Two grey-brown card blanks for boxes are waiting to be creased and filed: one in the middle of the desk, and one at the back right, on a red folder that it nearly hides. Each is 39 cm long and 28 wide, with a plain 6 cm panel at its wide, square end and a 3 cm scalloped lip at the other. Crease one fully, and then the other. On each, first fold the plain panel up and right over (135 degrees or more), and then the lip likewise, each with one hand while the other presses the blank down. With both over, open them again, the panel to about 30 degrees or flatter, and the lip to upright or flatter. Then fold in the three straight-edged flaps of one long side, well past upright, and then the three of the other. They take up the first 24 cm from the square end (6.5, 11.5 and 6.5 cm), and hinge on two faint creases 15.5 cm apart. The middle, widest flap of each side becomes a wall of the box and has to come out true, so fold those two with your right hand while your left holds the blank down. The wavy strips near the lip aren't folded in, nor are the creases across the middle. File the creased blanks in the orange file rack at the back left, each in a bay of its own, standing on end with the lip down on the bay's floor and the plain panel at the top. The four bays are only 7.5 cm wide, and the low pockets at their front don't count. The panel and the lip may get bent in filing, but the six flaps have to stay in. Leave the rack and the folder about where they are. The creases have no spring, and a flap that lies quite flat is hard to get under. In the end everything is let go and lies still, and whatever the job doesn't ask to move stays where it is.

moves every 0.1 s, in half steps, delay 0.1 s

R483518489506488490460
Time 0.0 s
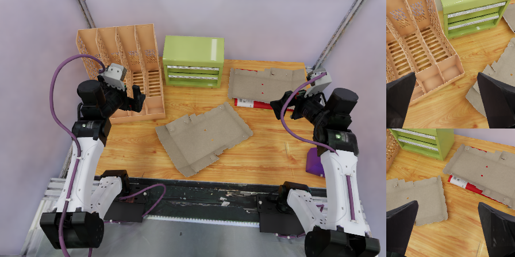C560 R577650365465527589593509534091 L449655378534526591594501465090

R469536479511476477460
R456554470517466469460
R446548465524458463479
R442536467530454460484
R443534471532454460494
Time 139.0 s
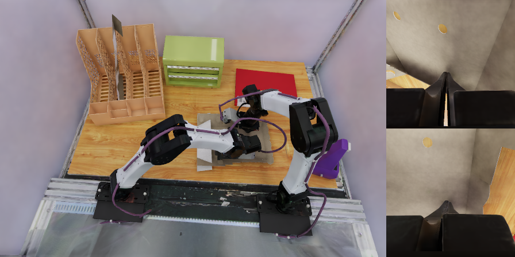C560 R561721371476597502501499600000 L528722351499589546498546411000

R491518484492498502500 L428448502
R491518484492498502500 L422434504
R493516484494498502500 L446442505
R493516484494498502500 L448450503500502494500
R493518484492498502500 L440464499
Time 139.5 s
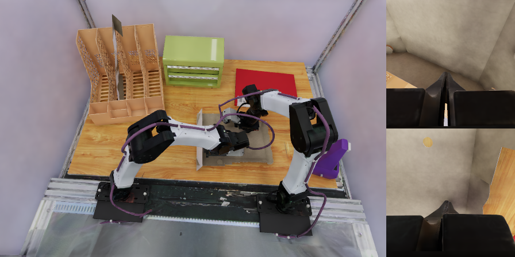C560 R561721370476597502501499600000 L515716351498588547500547412000

R493516484492498502500 L418482496
R493516484494498502500 L416486500500504494500
R493516484494498502500 L454486504502504490500
R493518484492498502500 L488488505501504488500
R493516484492498502500 L516488505501504488500
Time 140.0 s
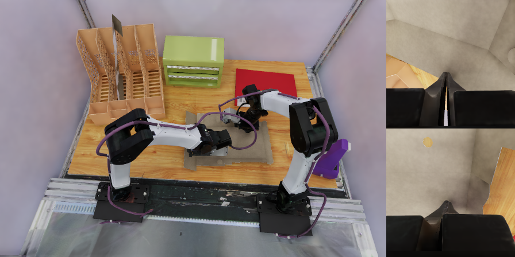C560 R561721370476597502501499600000 L499714351494588546498546411000

R493516484494498502500 L516492503500504490500
R493516484494498502500 L500502502500504492500
R493516484494498502500 L488512501500504492500
R493516484494498502500 L484518499500504492500
R493516484492498502500 L488516501500502492500
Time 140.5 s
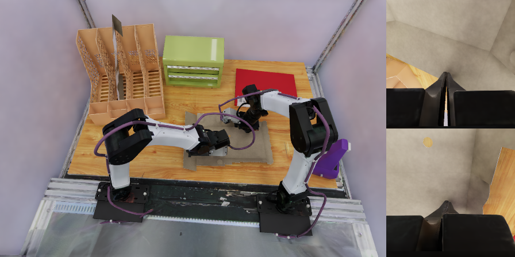C560 R561721370476597502501499600000 L498716351496588547498547412000

R493516484492498502500 L502504502500502490500
R493516484494498502500 L510498504500502490500
R493516484494498502500 L510494502500502490500
R493516484494498502500 L508494500498502492500
R502474496494498502500 L506466500498502492500
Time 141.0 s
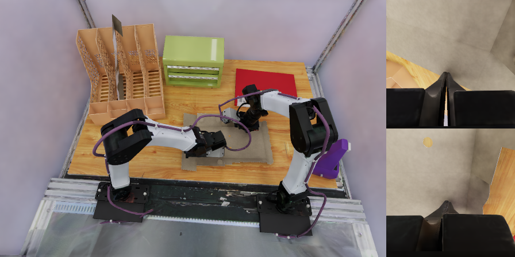C560 R561721370476597502501499600000 L496718351497588547498547412000

R512432509494498502500 L506438500498502492500
R511434511494498502500 L506440500500502494500
R513440515 L506454500
R516462509 L504476500
R520474503 L500490498
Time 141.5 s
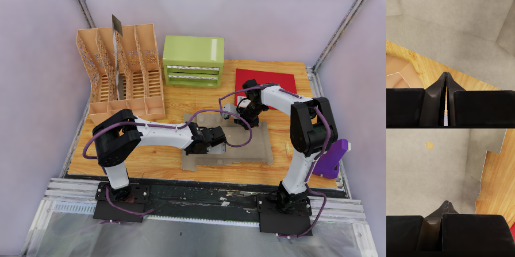C560 R559716371473596498500502600000 L497711351500588548500548412000

R511446515500504508500 L510492502494506490500
R501418526499508518500 L520492505491508478500
R495408530499510522500 L522492507491510472500
R470426536495510528500 L528496507490512464500
R450450533489510531500 L530502503490514462500
